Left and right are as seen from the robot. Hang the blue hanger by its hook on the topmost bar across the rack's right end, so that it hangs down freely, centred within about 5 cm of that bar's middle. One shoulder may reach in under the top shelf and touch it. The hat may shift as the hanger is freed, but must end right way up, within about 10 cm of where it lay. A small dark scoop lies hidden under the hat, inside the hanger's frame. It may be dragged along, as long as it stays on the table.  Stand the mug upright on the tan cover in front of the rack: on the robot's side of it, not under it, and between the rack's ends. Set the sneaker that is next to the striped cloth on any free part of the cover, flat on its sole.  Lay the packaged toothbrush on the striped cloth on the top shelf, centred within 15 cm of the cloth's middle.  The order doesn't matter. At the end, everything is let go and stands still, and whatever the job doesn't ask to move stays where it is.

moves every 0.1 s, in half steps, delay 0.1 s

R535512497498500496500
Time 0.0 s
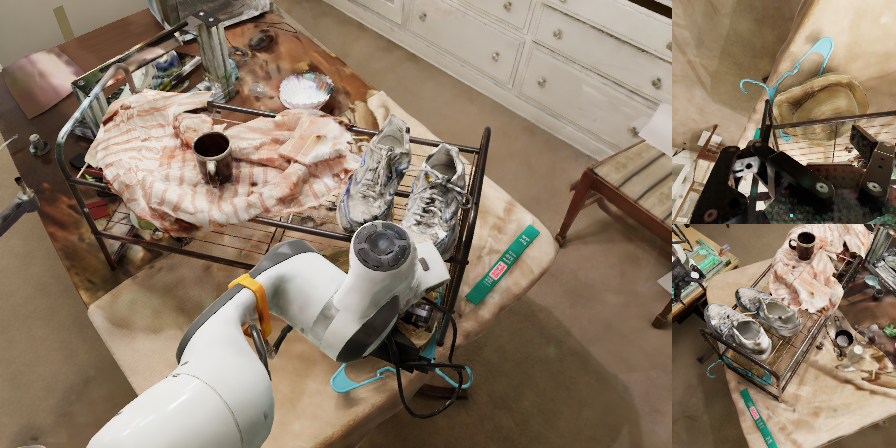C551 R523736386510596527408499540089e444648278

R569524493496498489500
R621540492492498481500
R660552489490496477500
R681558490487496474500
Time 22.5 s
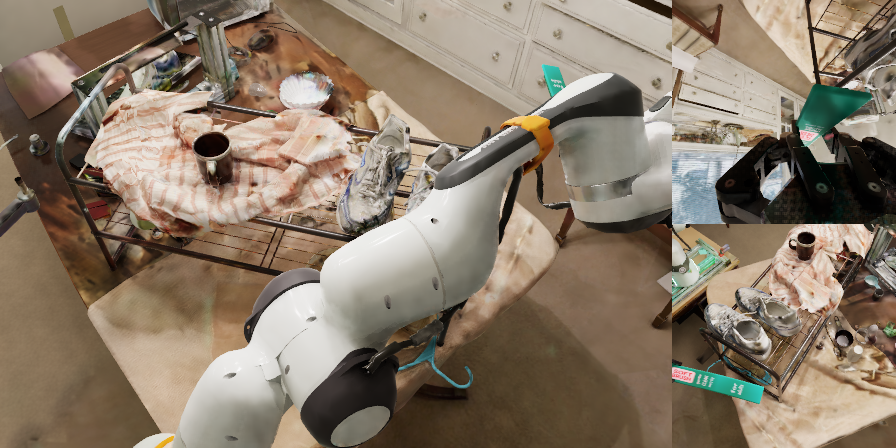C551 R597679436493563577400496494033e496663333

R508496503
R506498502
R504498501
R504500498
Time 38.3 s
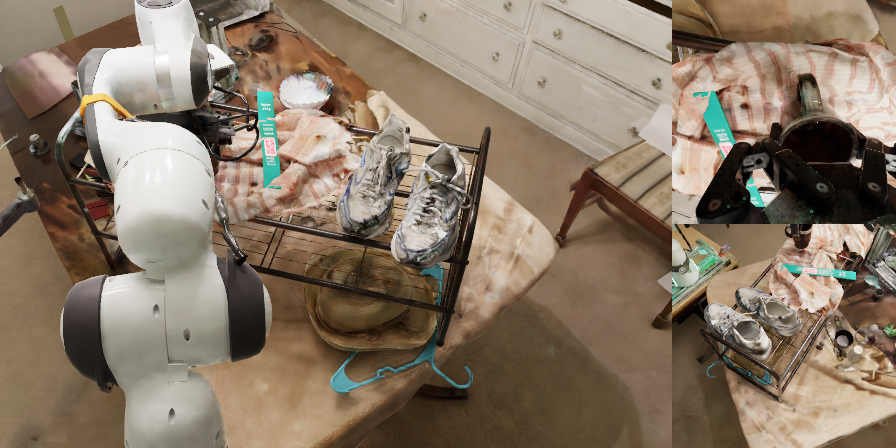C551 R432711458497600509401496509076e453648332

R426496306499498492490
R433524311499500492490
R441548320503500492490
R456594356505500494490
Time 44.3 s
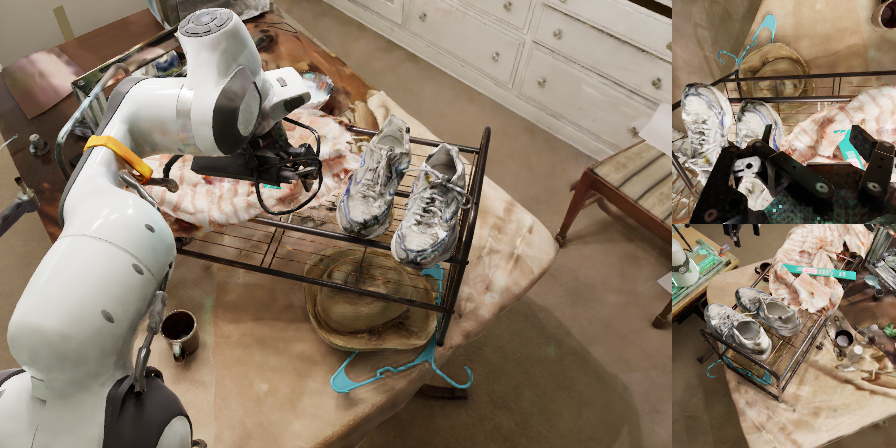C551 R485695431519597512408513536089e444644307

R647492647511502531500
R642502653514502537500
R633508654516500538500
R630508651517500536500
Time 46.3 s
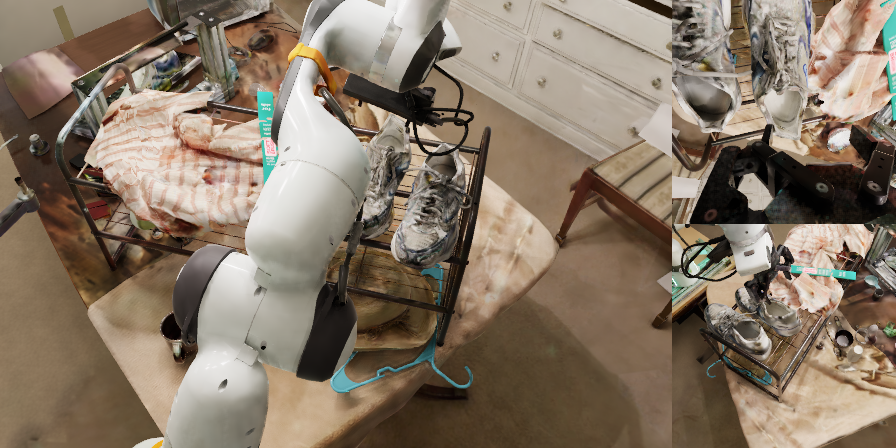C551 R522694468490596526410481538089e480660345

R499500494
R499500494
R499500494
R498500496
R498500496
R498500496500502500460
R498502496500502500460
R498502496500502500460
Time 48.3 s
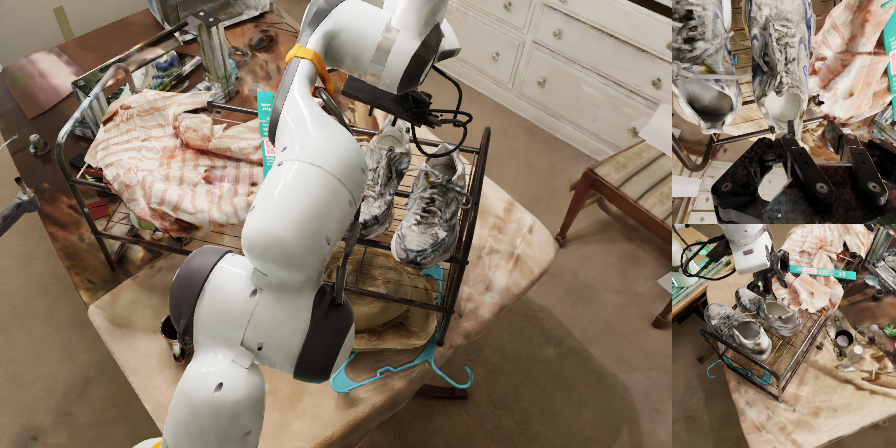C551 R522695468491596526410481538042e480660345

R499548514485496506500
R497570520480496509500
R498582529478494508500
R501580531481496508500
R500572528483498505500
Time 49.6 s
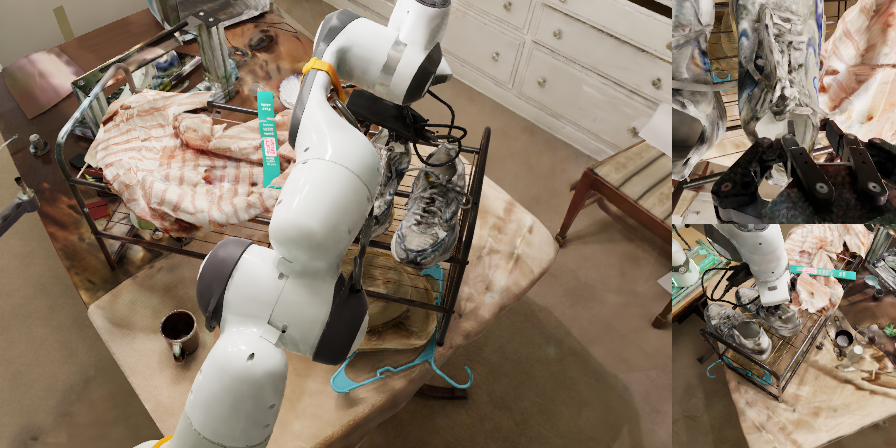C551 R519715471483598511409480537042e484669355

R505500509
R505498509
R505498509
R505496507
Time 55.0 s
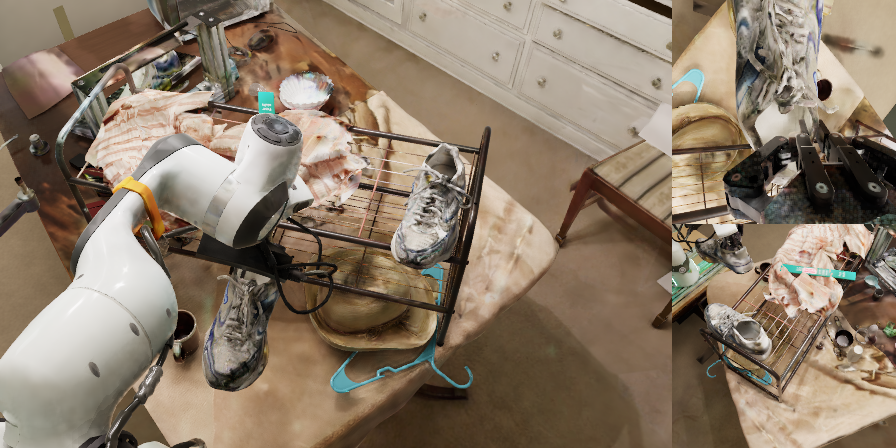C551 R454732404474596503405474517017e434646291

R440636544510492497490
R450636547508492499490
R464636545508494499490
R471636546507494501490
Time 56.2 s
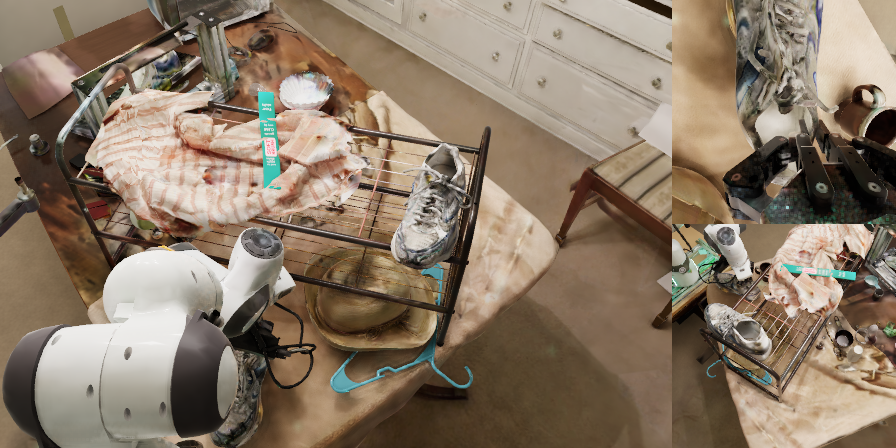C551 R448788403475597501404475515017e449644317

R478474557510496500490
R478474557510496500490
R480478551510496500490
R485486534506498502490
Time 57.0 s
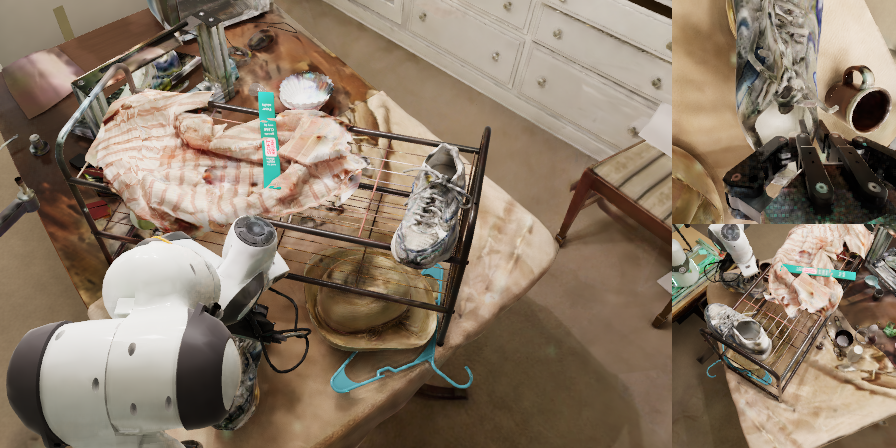C551 R445784410474596505404474512017e449644319

hold
hold
R503496500
R503496500
R504496498
R504498498
R502498497
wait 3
R500512497
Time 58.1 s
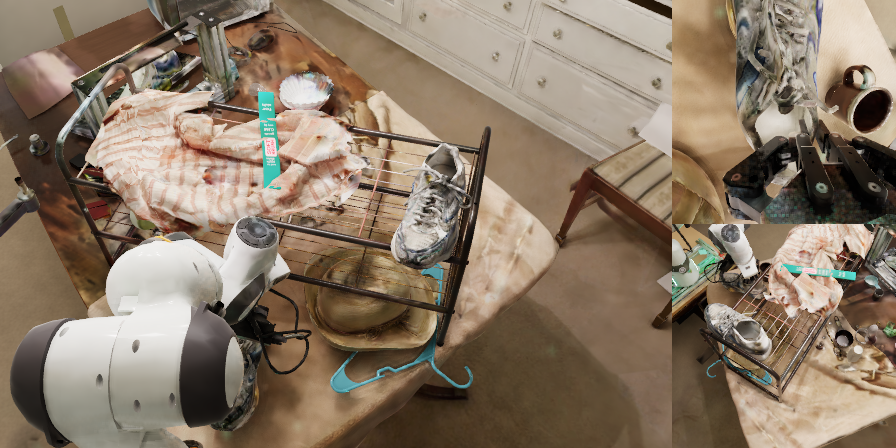C551 R445785410474596506404473512017e450644320

R500528497
R500544497
R501558496
R499550494
R498538496
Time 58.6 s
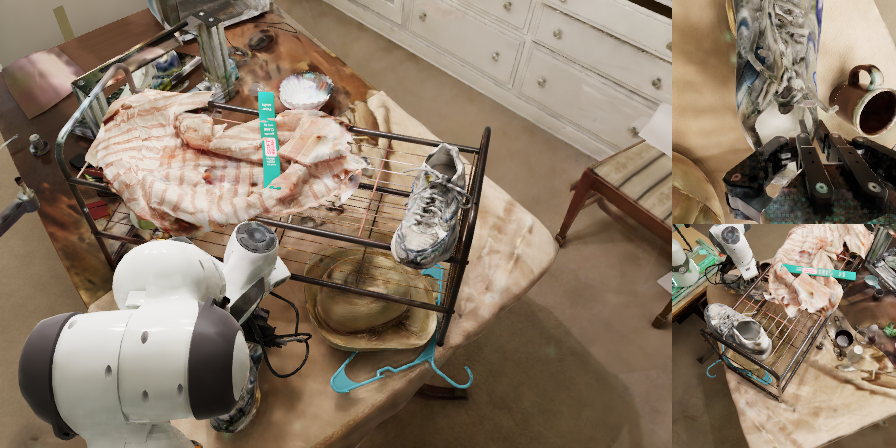C551 R445789410474596506404474512017e451645322

R498524499
R500514500
R500510500
R500508500
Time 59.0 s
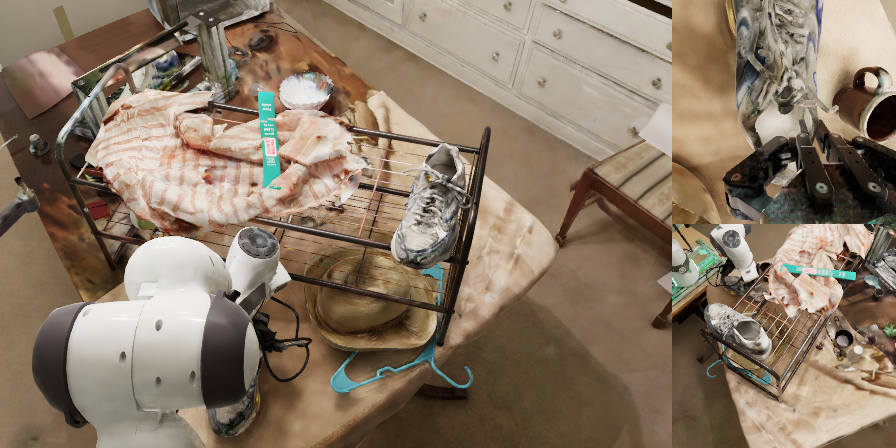C551 R445791410474596506404473512017e453645324

R500508500
R500508500
R500506500
hold
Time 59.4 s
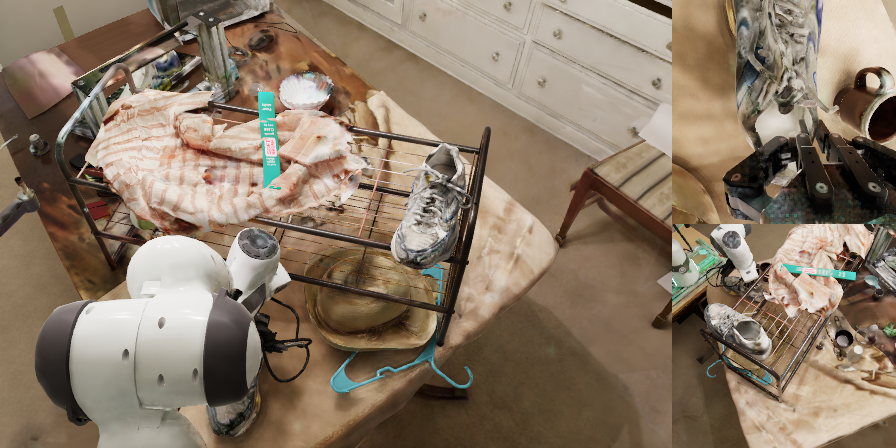C551 R445792410474596506404473512017e454646325

hold
hold
hold
hold
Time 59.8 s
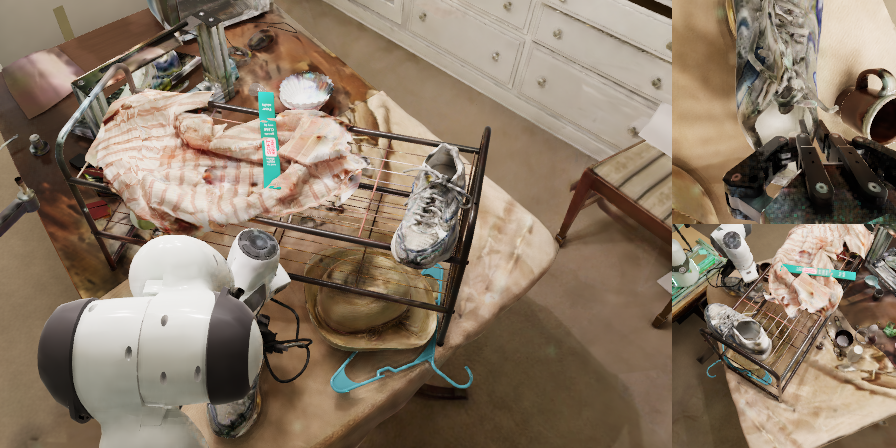C551 R445792410474596506404474512017e454646326

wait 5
R501498498498500499526
R501498498498500499526
R500498497500502500526
R498500499500502500524
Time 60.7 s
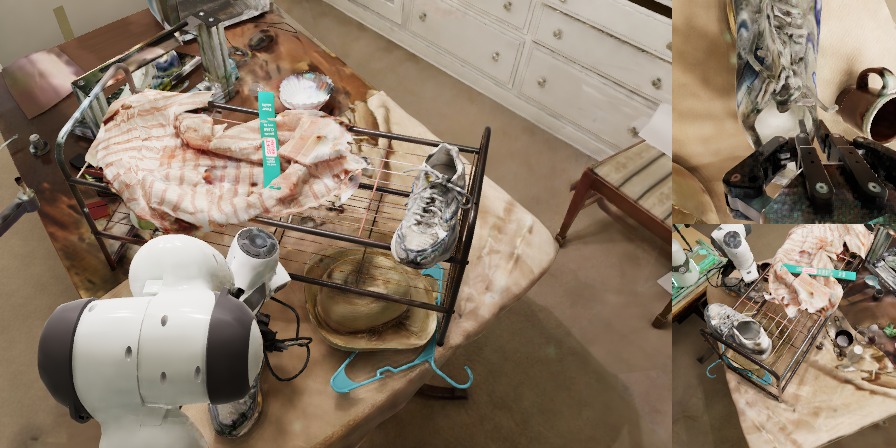C551 R445792410475597506404474512027e454646326

R498500496500500500515
R498500496500500500507
R499500494
R501500496
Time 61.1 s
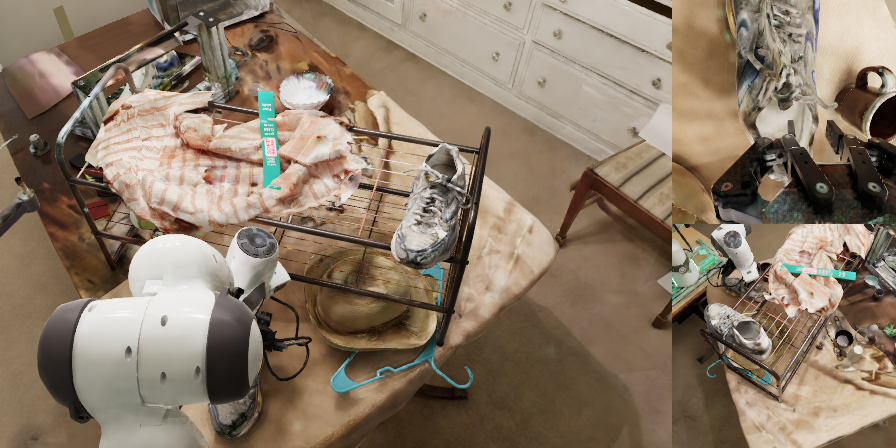C551 R445792411475597506404474512042e454646325

R501500496
R501500496
R499500494
R499500494
R499500494
R507472495
R515444494
R531412486497512500500
R543392481496524499500
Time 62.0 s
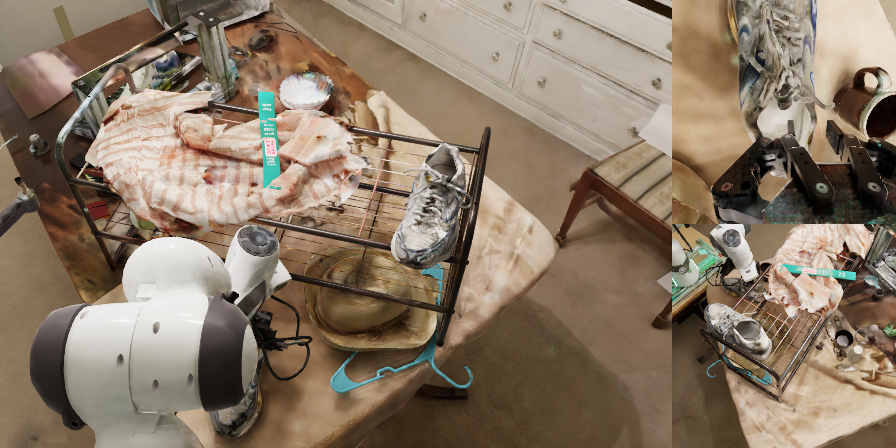C551 R446788409474597505404474514042e451645320

R556406468490552497500
R560432456485574496500
R562460444481590495500
R561480439480596497500
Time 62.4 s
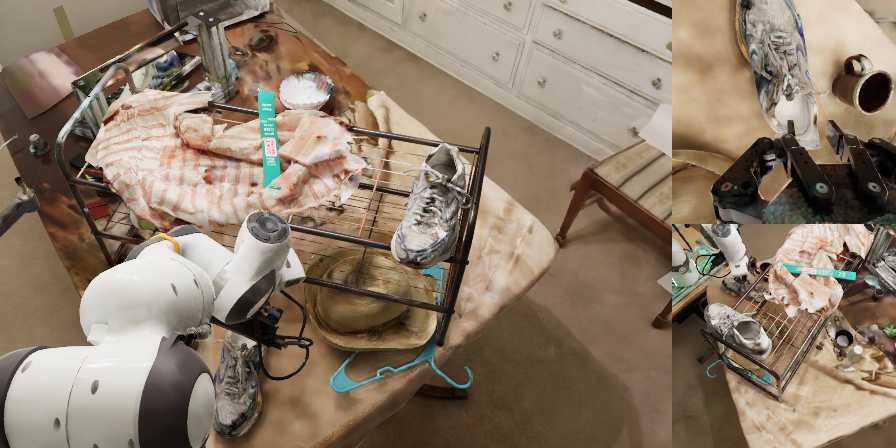C551 R455776405478597507413477544042e442644308

R560488440480600497500
R560488443478600498500
R558490446478600498500
R557490451477600500500
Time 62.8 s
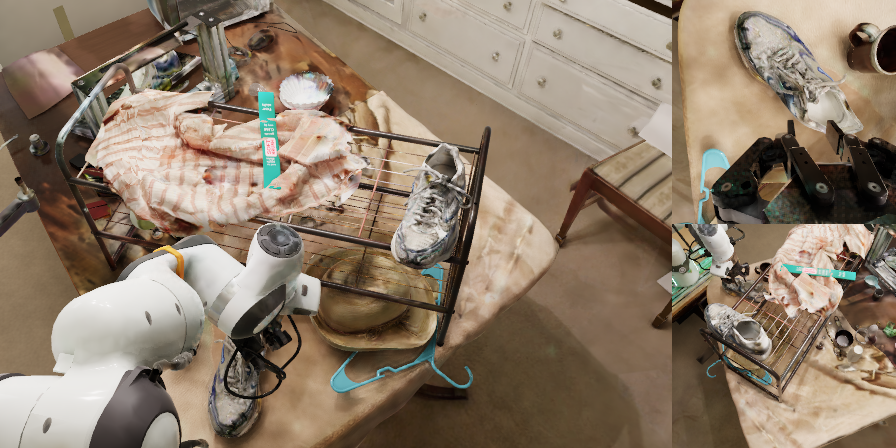C551 R465774397482598506447485583042e436644302

R556494455476600501500
R556496458476600501500
R555500462475600503500
R556502465473600505500
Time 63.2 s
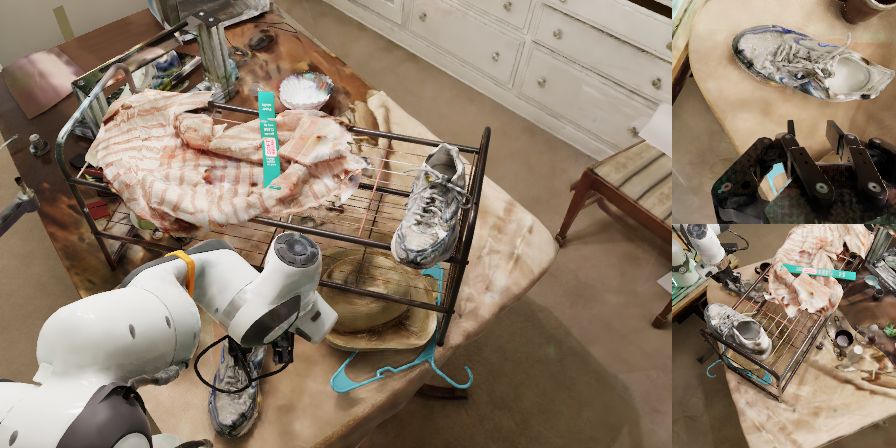C551 R473774390484599504497495600042e431646301

R556506468474600507500
R556508471473598509500
R557508476474598510500
R556510483473596512500
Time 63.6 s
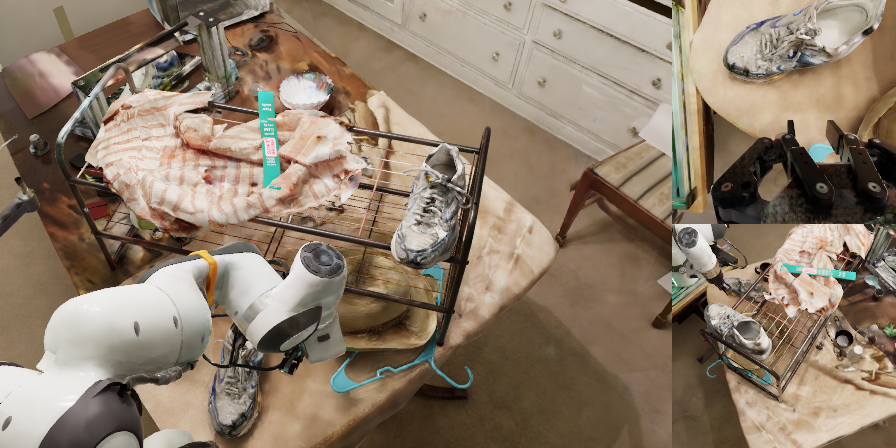C551 R482775384482598501548507588042e430646305

R556512491475596516500
R557516496474596520500
R558518500477596525500
R562520503479596527500
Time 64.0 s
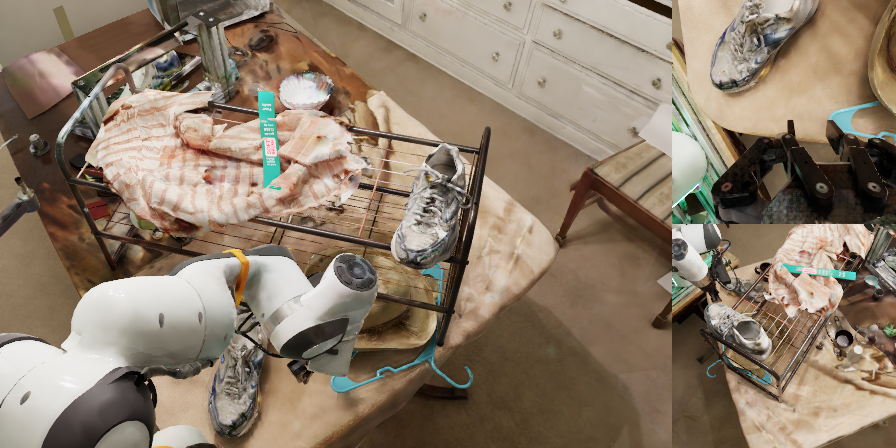C551 R491777379477597501584519551042e435645311

R563524507482596529500
R565524511484598533500
R567526515487598536500
R570528517491598537500
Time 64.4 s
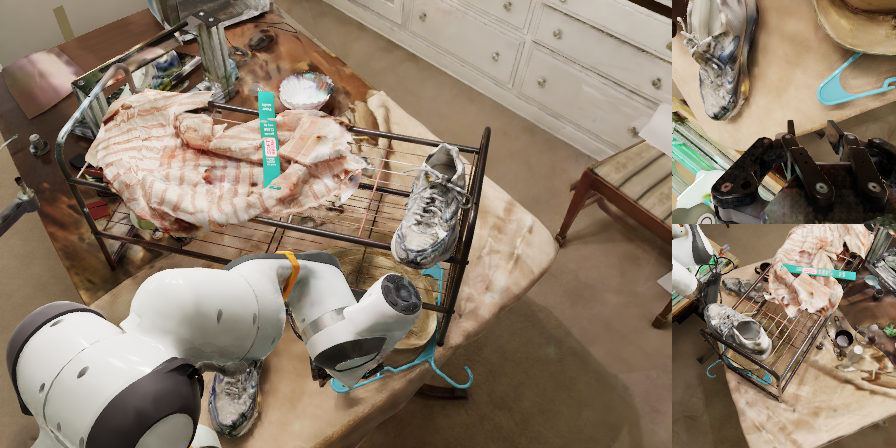C551 R500780377468594506595532503042e447644315

R572530522496598540500
R575534524499598540500
R580536525500598538500
R584540526500598538500
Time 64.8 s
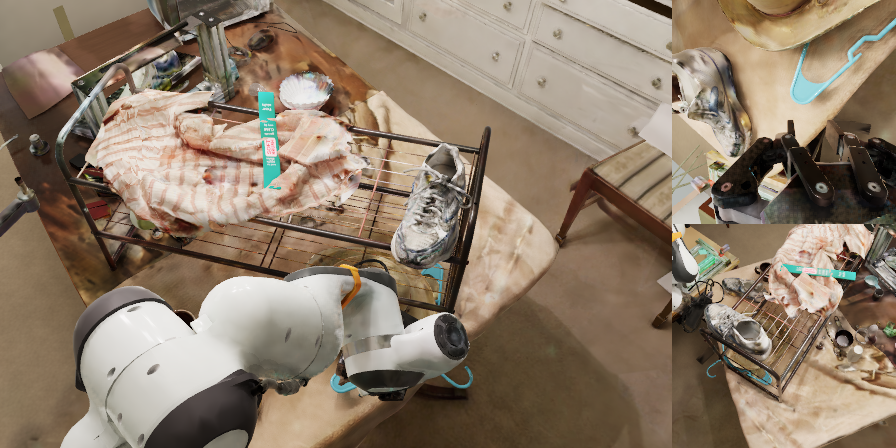C551 R509784377459588523577547457042e461644316

R583540525501594537500
R579540522500588536500
R569534519500572528500
R558530518500558523500
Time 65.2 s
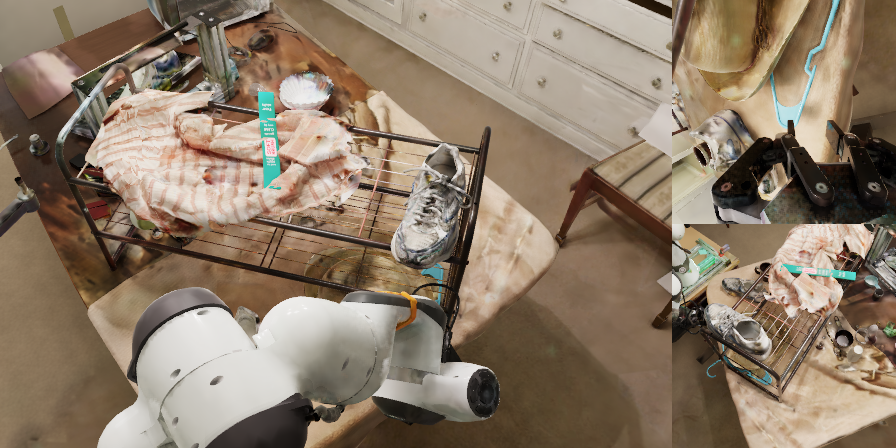C551 R519788378460581543542558430042e472646315

R542522515499536514500
R529516515498520509500
R521512512499510504500
R518510512500506503500
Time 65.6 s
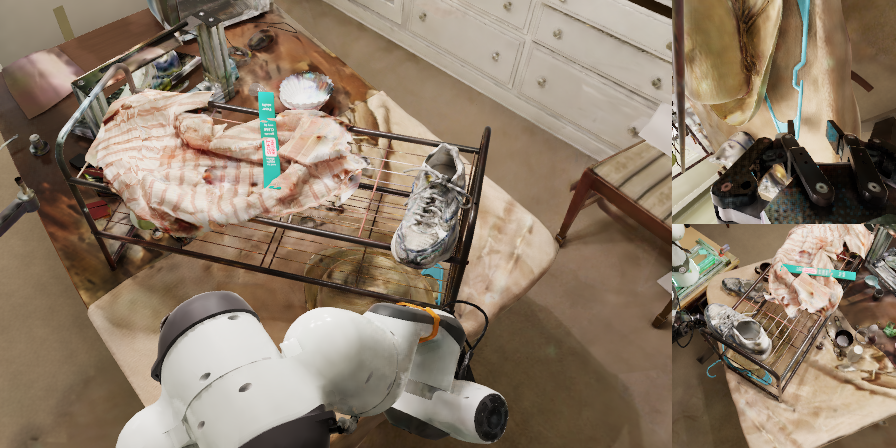C551 R522789379462579548528559425042e477647315

R517510511
R517512508
R514512508
R511510506
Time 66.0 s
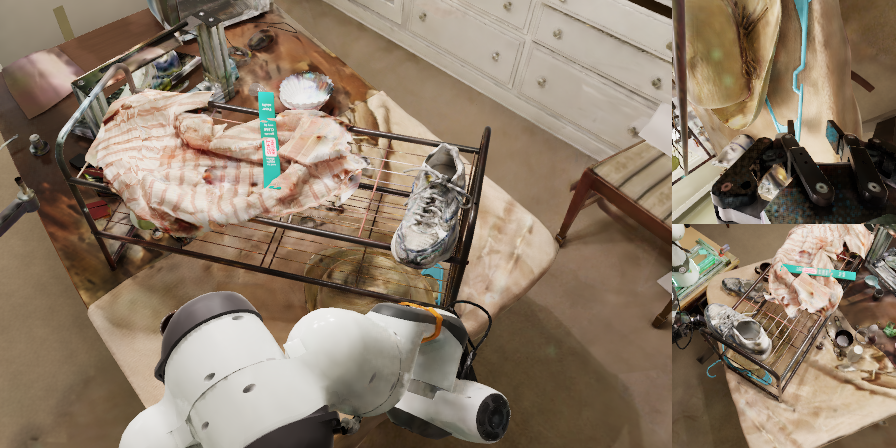C551 R524790379462579548527559424042e478648315

R505506504
hold
hold
hold
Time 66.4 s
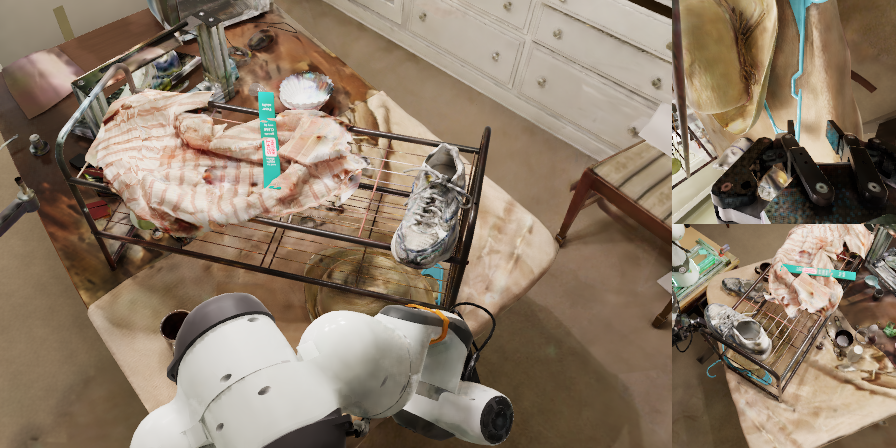C551 R524791380462578549526560424042e480649315

R498496499
R500496497
R500496497
R498496496
R498496496
R498496496
R497498498
R497498498
R495500496
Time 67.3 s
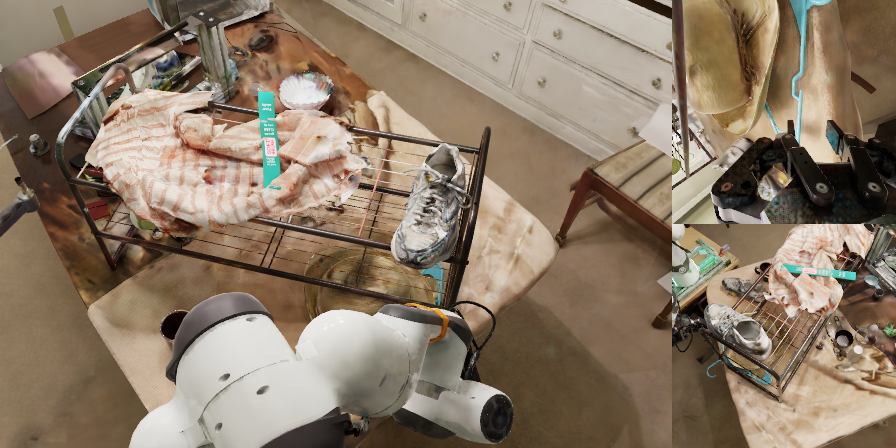C551 R525791380462579549526560424042e480649315

R495500496
R494502498
R494502498
R495500496
R497500498
hold
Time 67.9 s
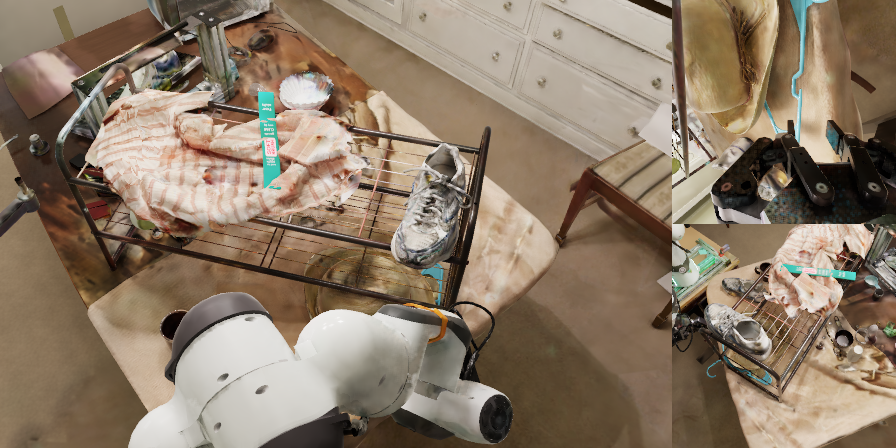C551 R524791380462579549526560424042e480649315

hold
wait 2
R490520515500500500494
R479540529500500500494
R470562545502500501495
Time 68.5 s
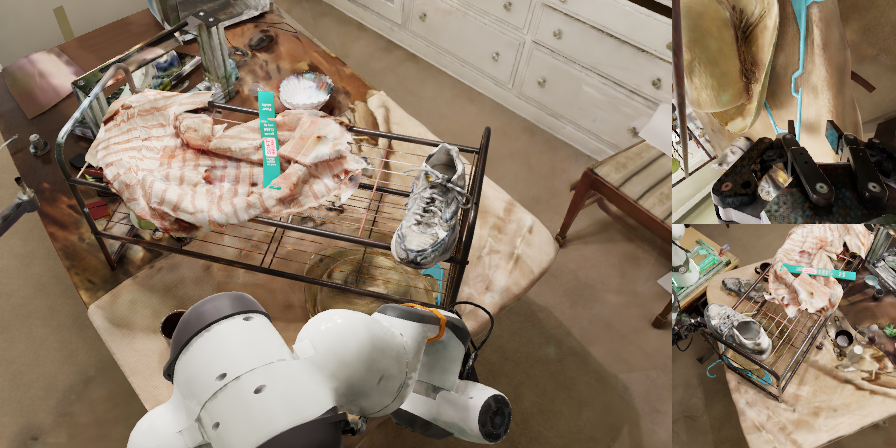C551 R523792381462579548526559424036e481649316

R465578554
R469576549
R476570543
R486560537
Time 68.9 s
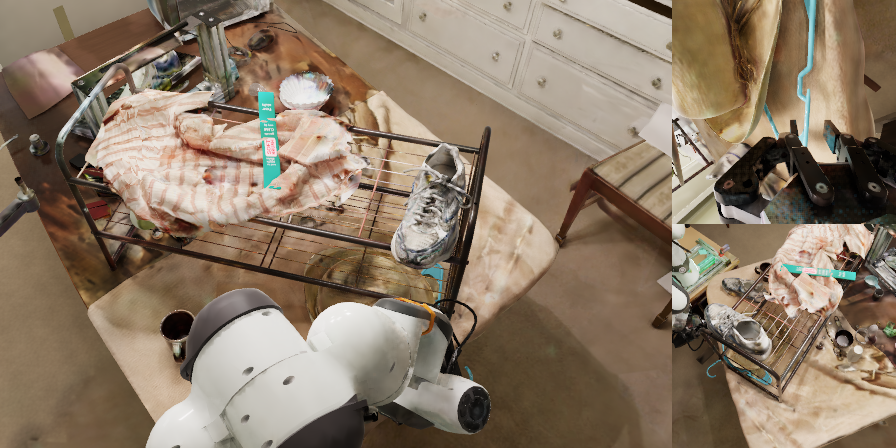C551 R517800386461579547525559423036e486652318

R493552538
R502536532
R508526529
R511516524
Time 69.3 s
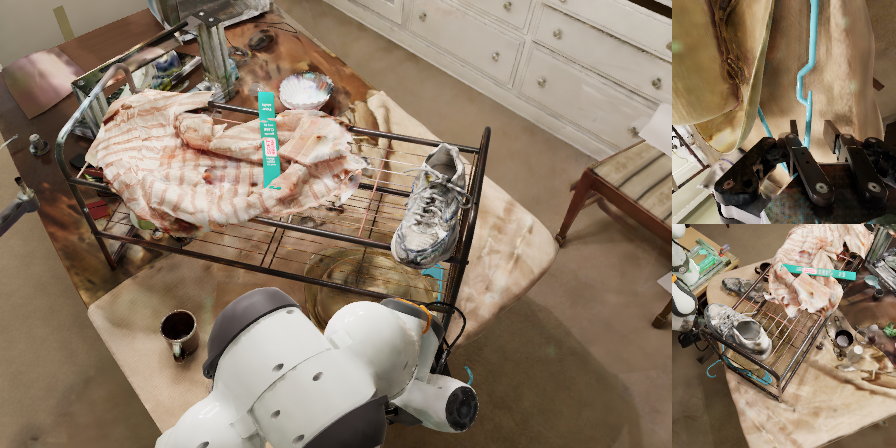C551 R514805388461579547525559423036e490654320

R512512520
R511510519
R511510519
R509510515
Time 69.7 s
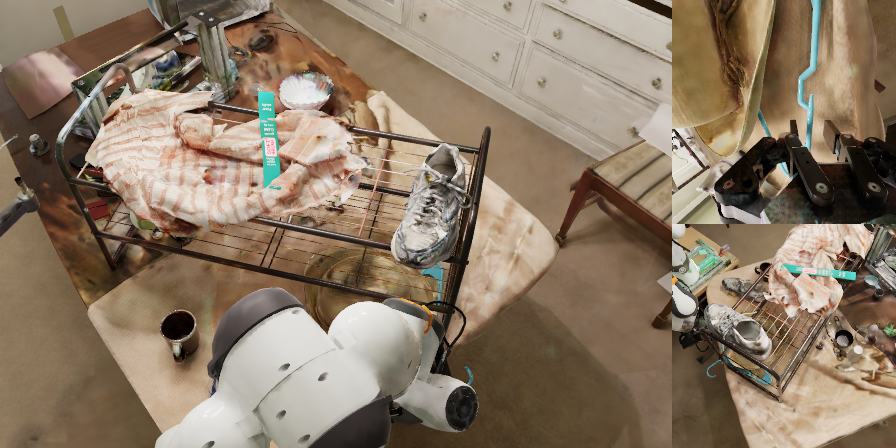C551 R515806390461579548526559424036e491655320

R507508511
R503506505
hold
hold
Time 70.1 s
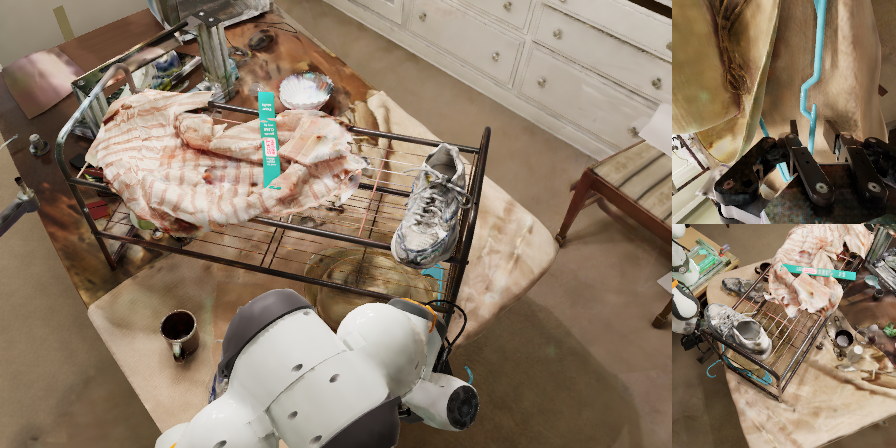C551 R516807391461578549526560425036e493656321

hold
R500498497
hold
hold
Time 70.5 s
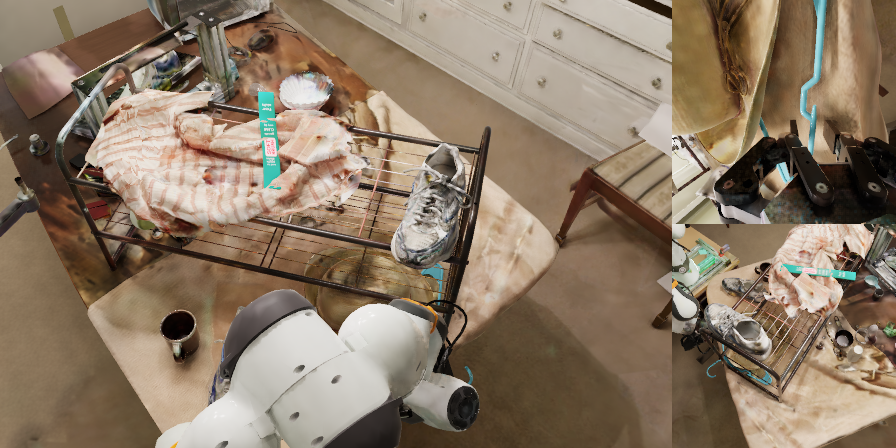C551 R516807391461578549526560425036e494656321

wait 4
R498498499497500500464
R498498499497500500464
R498498499497500500466
R498498499497500500475
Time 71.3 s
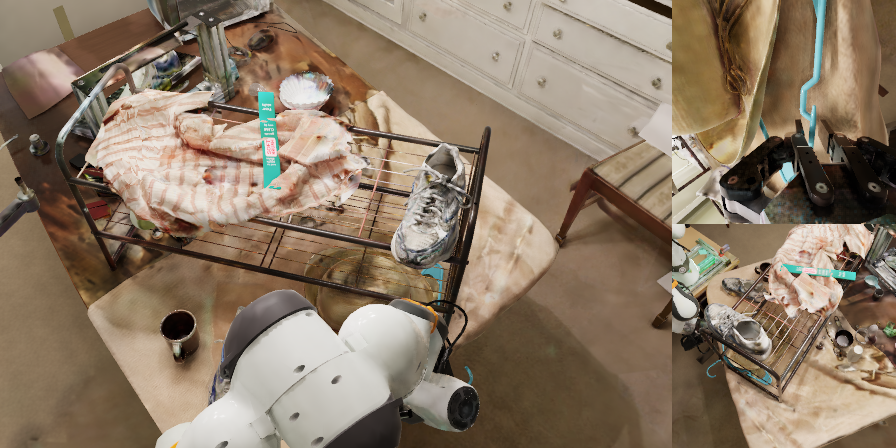C551 R516807391461578549526560425016e494656321

R498498499497500500485
R498498499497500500493
R498498499497500500493
R500498497500500500493
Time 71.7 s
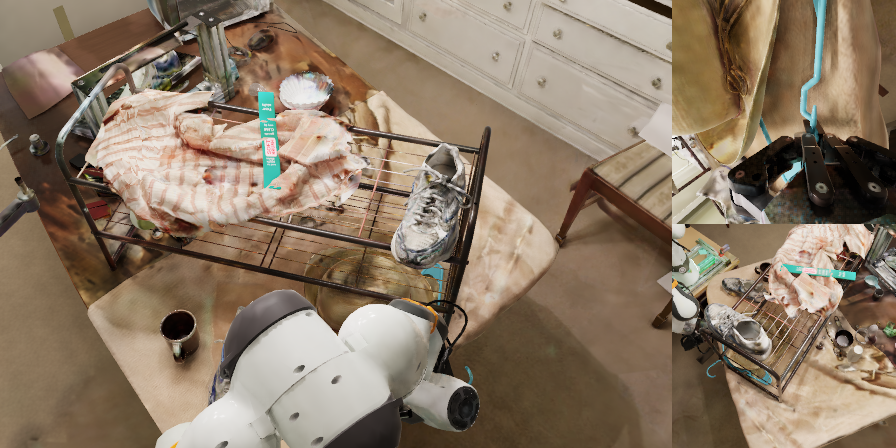C551 R516807391461578549526560424007e494656321

hold
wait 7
R494492495494500495493
R489486491487498487493
R483482479484496485493
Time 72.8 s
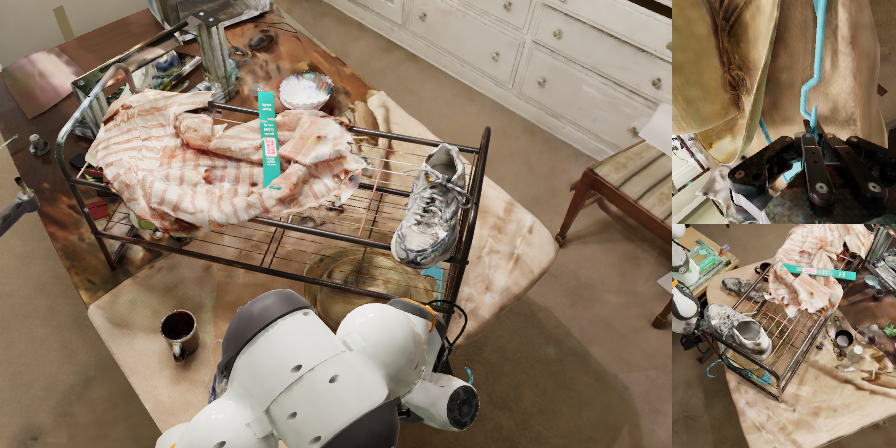C551 R516807391463579548527559423007e491655321

R479478468483496486493
R478478460486496492493
R483480454489496494493
R492488465492498497493
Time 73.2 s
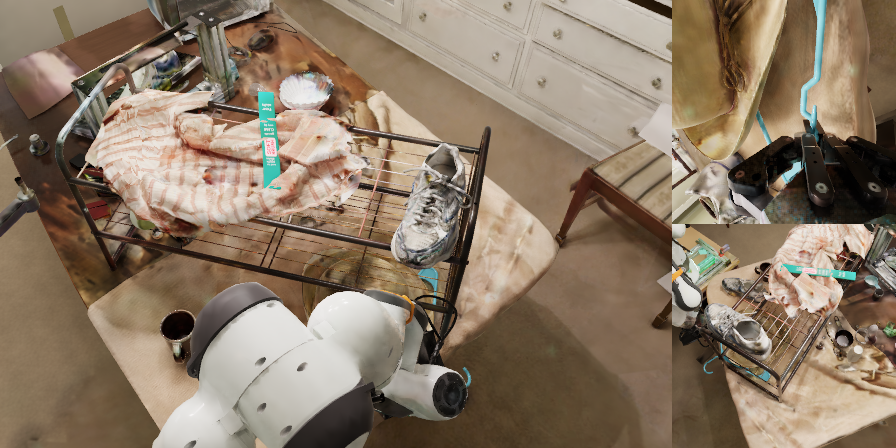C551 R513804386466584542531552420007e485652321

R495492478
R496496492
hold
hold
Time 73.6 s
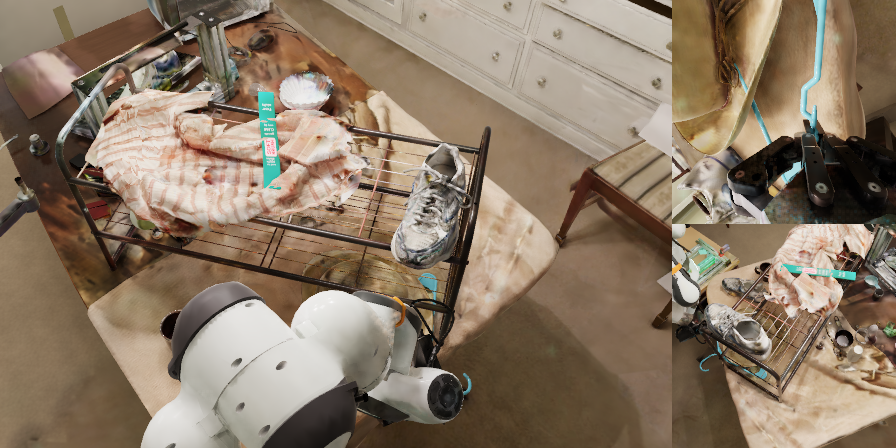C551 R513803383467586540532550419007e481650320

hold
hold
R498498503
R498500503
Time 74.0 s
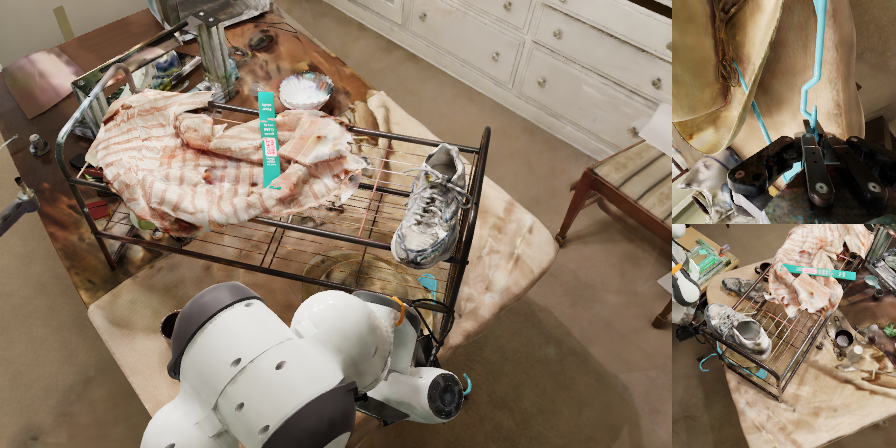C551 R513803383467586539532550419007e481650320

R499500504
hold
hold
R502500504
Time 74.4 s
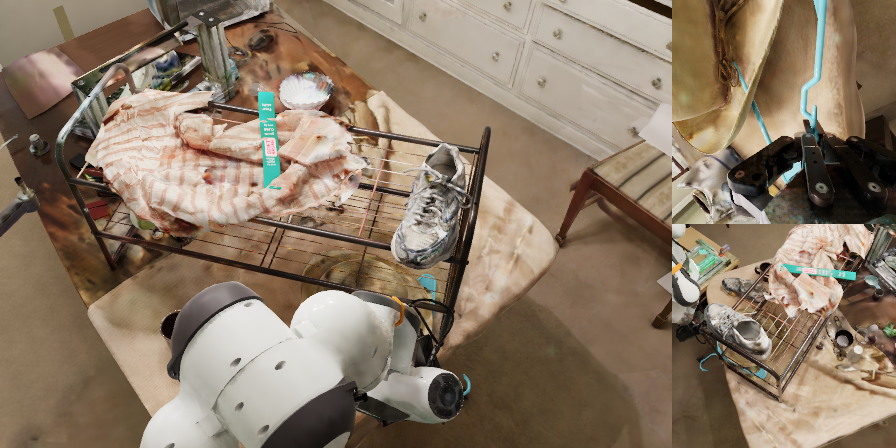C551 R512803383466585539532550419007e481650320

R502500504
R502500504
R500496484500496500493
R496492466499494502493
R497488446497492500493
R497484433496492502493
R497480423494492501493
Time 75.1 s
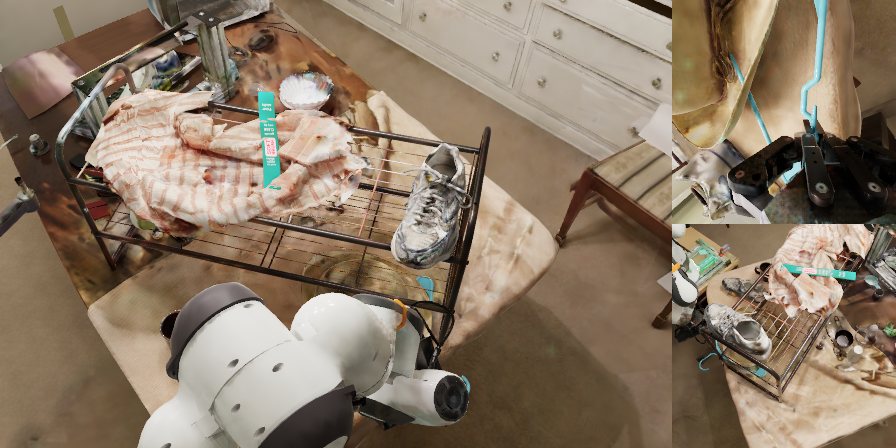C551 R512802379463585537534550420007e480649319

R498478419494492501493
R501478419494492501493
R503480418494492501493
R505482420496492499493
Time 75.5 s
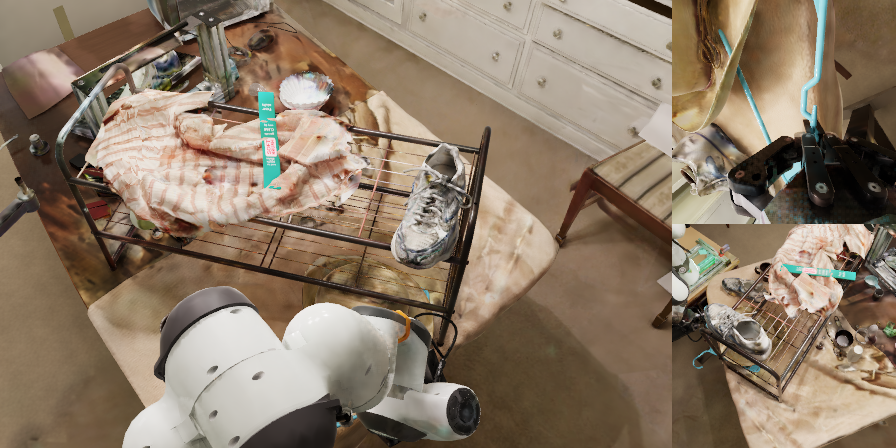C551 R513800369460586533537548421007e477648316

R506482421496492499493
R508484419496490499493
R510484416498490499493
R512486410500488497493
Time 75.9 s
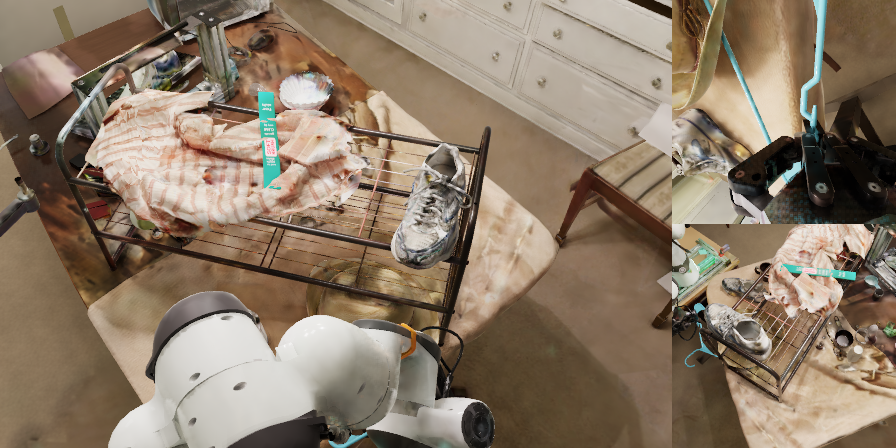C551 R515797358458586529540546421007e474647313

R515488407501488496493
R517490404502486494493
R519492405502486494493
R520494407503486492493
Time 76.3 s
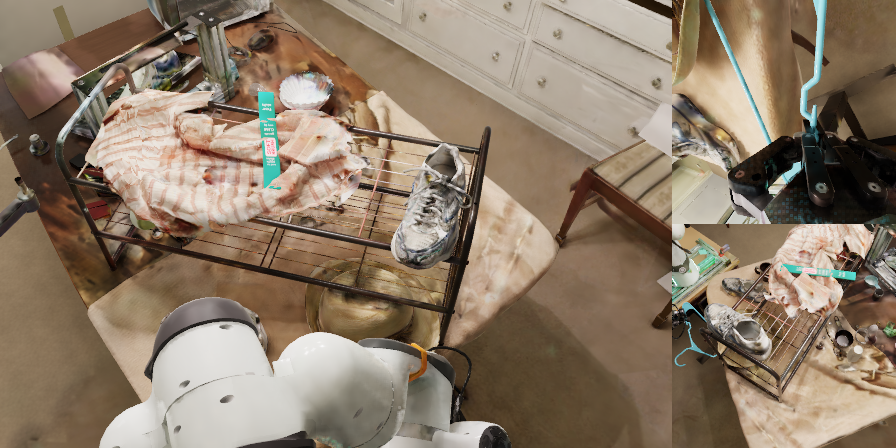C551 R519796344458587525545544422007e473646310

R522496408505486494493
R524498409507486495493
R525498410507486495493
R528498420508488496493
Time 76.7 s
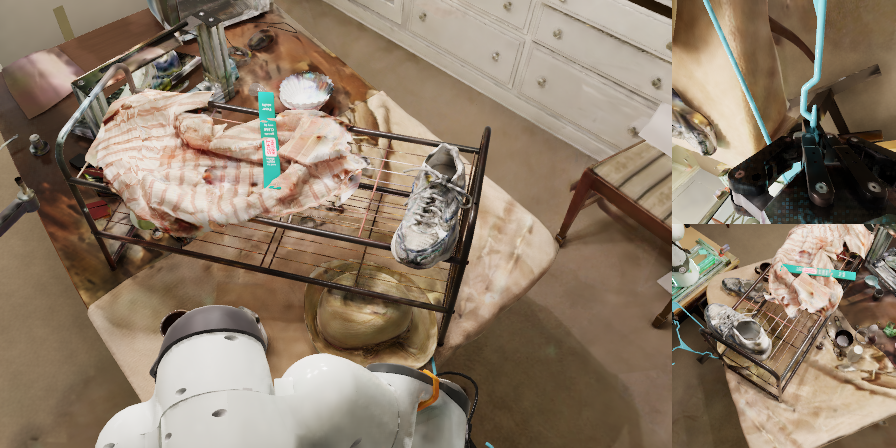C551 R522795330459588523550544425007e473646308

R529500428507490498493
R520502455507492498493
R513504477506492499493
R507506495506494499493
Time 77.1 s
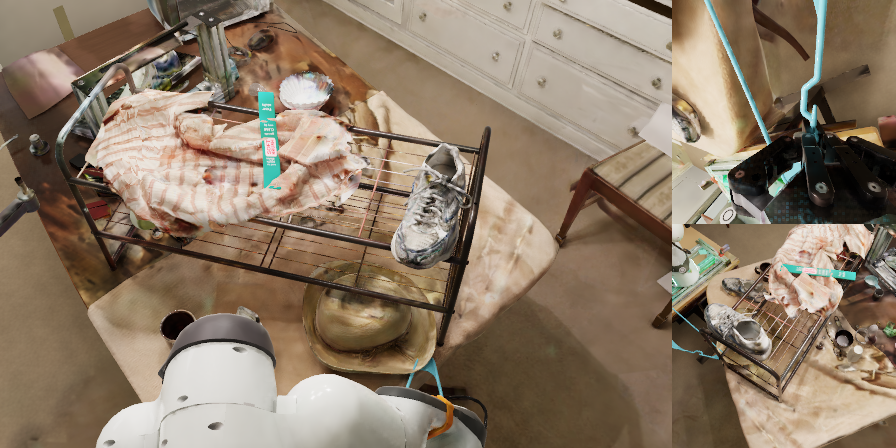C551 R525794321459588523552544427007e473646306

R504508501504494501493
R503508502504494501493
R503508502504494501493
R503508502504496501493
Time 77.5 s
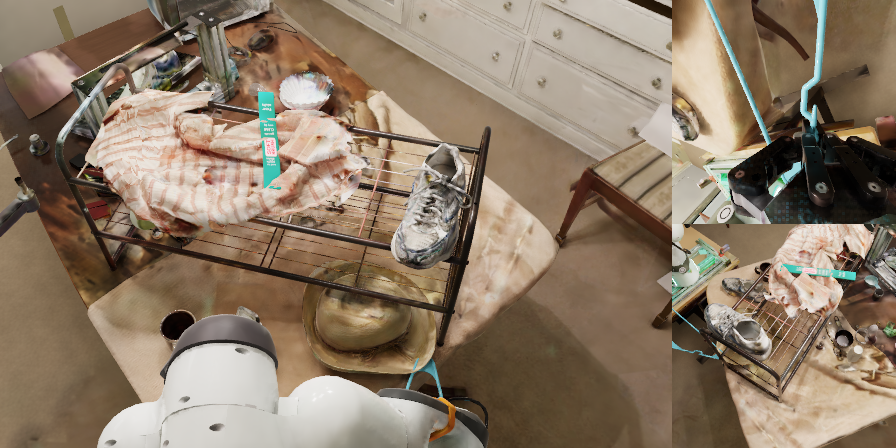C551 R526795321459588523553544428007e474646305

R502506501
hold
hold
hold
